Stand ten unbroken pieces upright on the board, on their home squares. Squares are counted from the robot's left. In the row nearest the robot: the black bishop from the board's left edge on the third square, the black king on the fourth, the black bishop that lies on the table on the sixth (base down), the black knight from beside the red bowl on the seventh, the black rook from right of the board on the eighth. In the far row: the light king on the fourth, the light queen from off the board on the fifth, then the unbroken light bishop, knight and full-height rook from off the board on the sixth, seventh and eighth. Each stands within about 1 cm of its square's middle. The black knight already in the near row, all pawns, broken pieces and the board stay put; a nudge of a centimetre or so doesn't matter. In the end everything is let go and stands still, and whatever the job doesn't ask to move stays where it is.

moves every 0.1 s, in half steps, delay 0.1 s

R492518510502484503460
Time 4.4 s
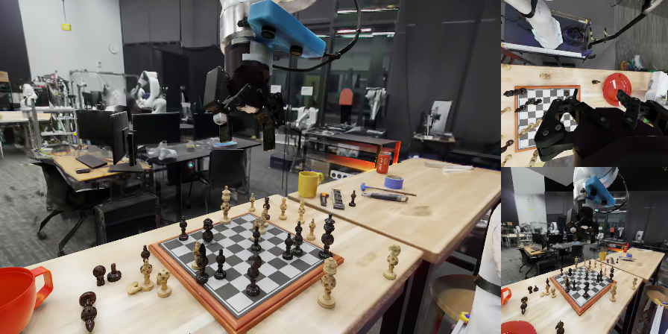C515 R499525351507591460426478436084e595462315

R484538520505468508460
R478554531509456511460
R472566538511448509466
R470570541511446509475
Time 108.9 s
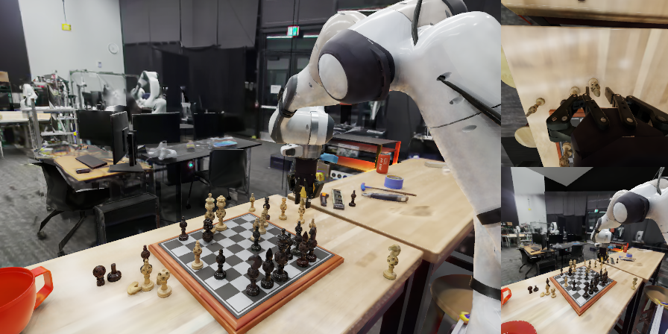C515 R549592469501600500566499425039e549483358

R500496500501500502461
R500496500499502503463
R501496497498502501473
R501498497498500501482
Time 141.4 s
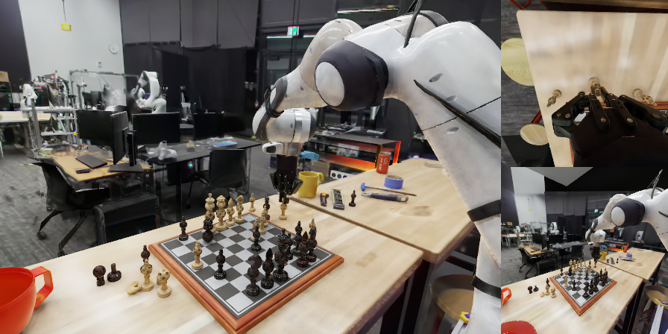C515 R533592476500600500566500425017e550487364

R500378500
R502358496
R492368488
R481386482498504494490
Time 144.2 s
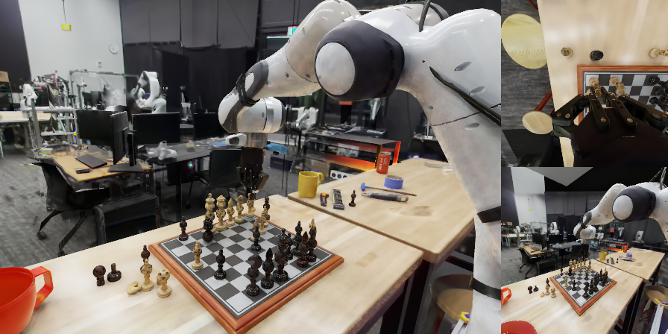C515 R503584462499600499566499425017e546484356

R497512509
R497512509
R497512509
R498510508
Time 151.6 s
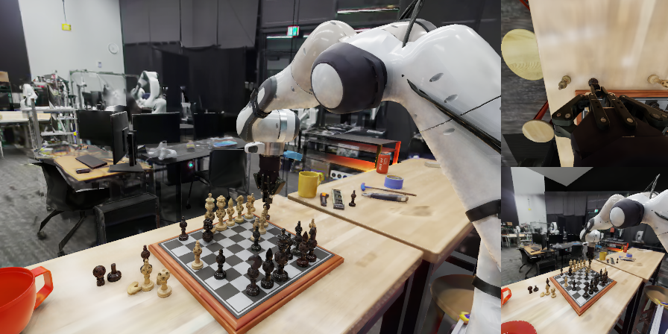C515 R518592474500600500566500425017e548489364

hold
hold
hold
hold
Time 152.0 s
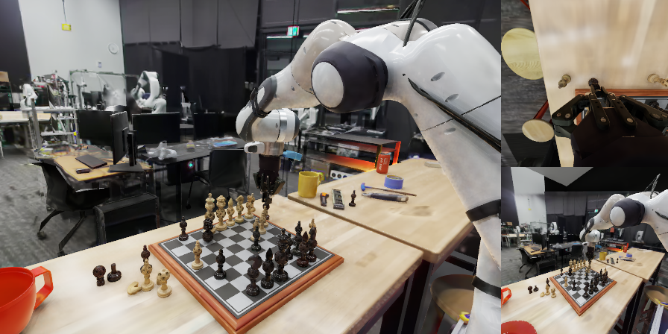C515 R518592474500600500566500425017e548488364

hold
R501456502
R501412502
R500382500
R498370497
R505380482
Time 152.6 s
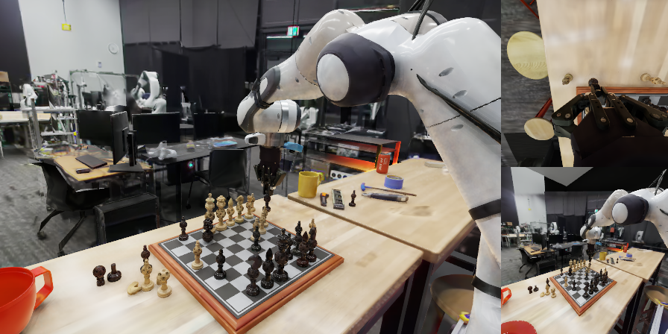C515 R518579474500600501566501425017e551485361

R513398470
R523428447
R529450428
R536474409
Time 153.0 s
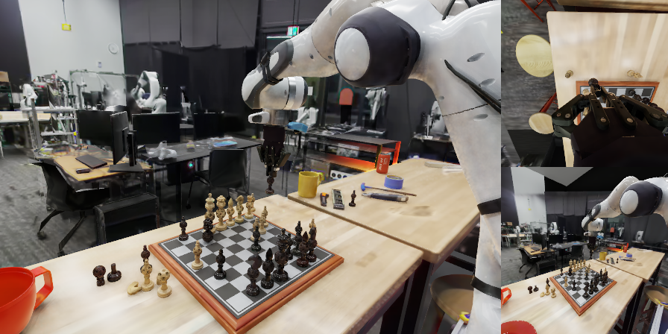C515 R521566470500600502566501425017e557478356

R539488400
R540494397
R538498398
R538498398499502506490
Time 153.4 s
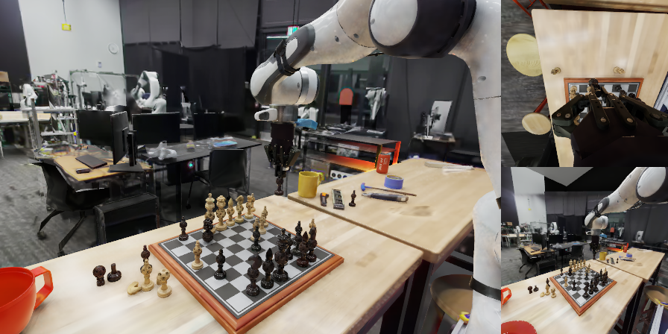C515 R527564459503600500566498425017e565471349

R538498398500502507490
R537498399500502507490
R537496399501500509490
R535496400501500509490
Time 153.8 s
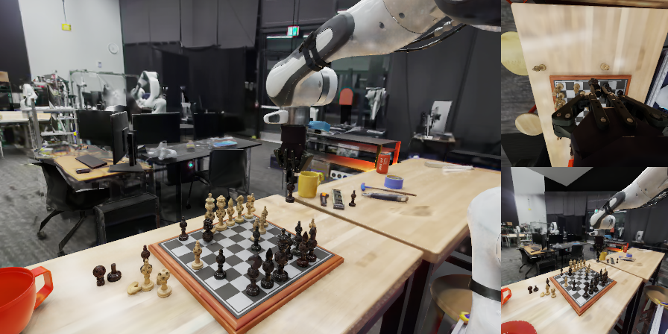C515 R535565443504600499565496424017e582465341

R533494401501500509490
R532492403504500509490e627496438
R533492404503502508490e619502434
R538496408504502507490
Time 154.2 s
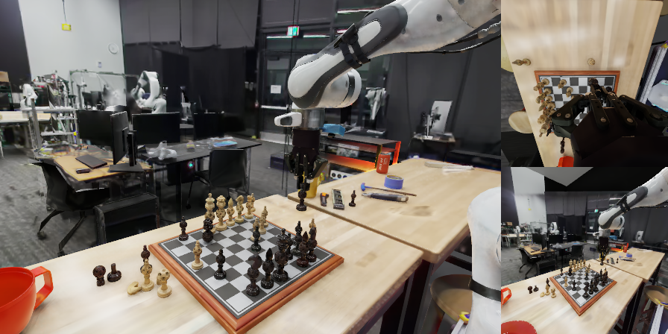C515 R540565429503600498566497425017e600463334

R542500410504502507490
R540518416503502505490
R539534421503502505490
R528554444503502505490
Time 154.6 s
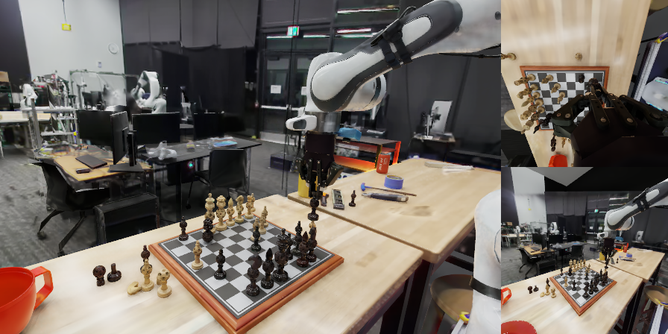C515 R546566418502600499566498425017e611464327

R517564465
R511558483
R506552498
R505546508
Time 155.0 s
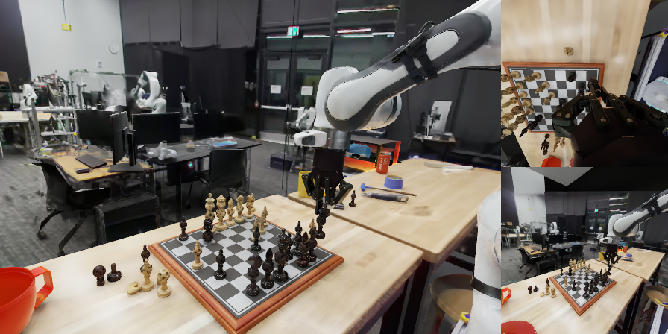C515 R548576409500600499567500426017e617466323

R508540516
R508538519
R507532522
R507528522
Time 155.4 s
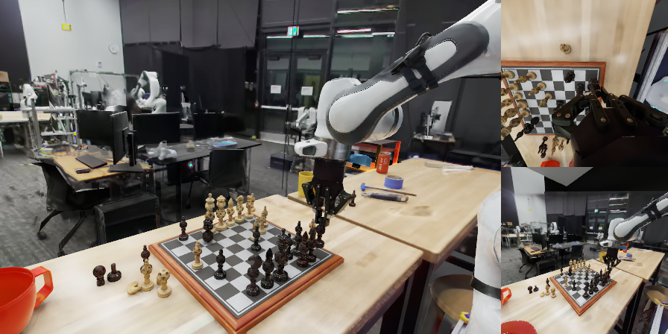C515 R548581409499600499566500425017e616466324

R507526522
R506526520
R506526520
R506522520
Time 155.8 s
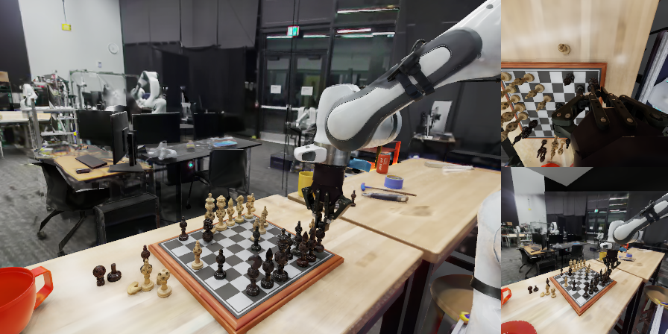C515 R548583409499600500566500425017e614465325

R503516519
R503510519
R503508519
R503506519
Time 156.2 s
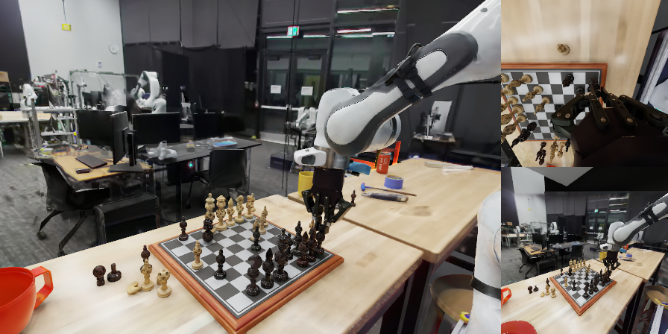C515 R548585409499600500566500425017e613465325

R503506519
R504504517
R503502515
R500498512
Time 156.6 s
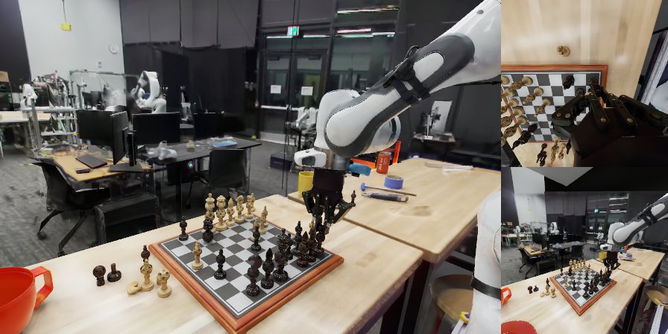C515 R549586411500600500565500424017e612464326

R497498507
R497498502
hold
R498498497
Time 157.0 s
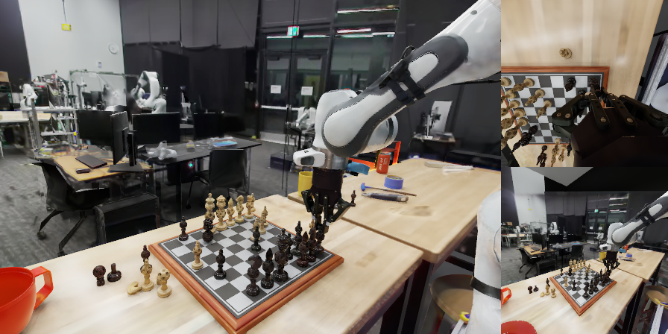C515 R549586412501600501566500425017e610464327

R499498496
R499498496
R499498496
R499498496
R499498496
R499498496
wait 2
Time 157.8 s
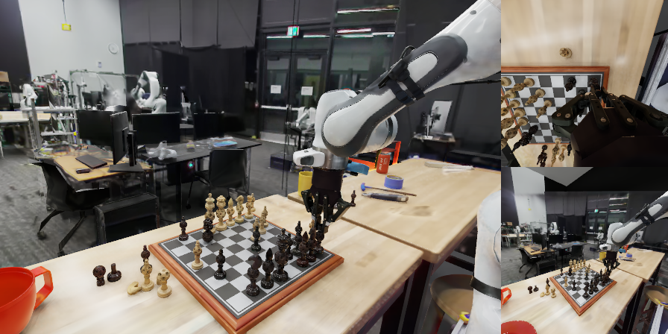C515 R549586412500600500566500424017e610464327

R501500497
R501502497
R501502497498500501514
R501502497498500501512
R501502497500500500512
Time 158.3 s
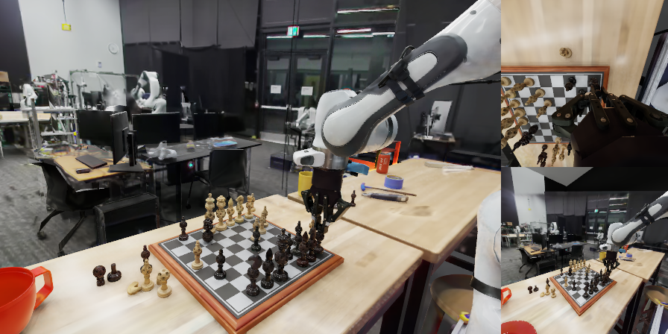C515 R549586412500600500565500424020e610464327

R501502497500500500505
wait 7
R500474500
R500448500
R501406502
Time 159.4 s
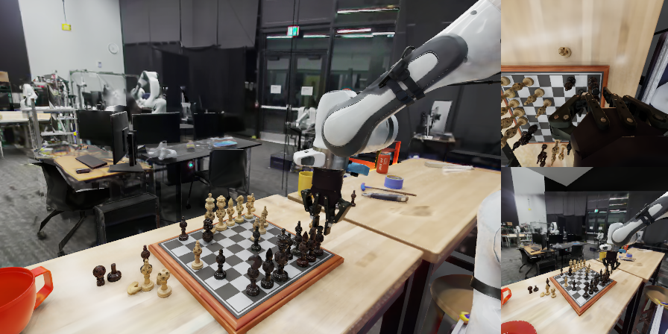C515 R549585411499600499566500425029e612465326

R501368504
R503344505502502499531
R506336506503504498531
R508356504503504498540
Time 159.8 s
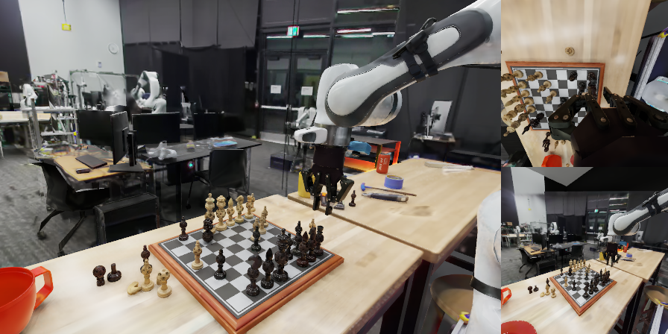C515 R548569411499600499567500426035e618466322

R507380503501506497540
R507426503501506497537
R505460504499506496529
R502484503499506496520
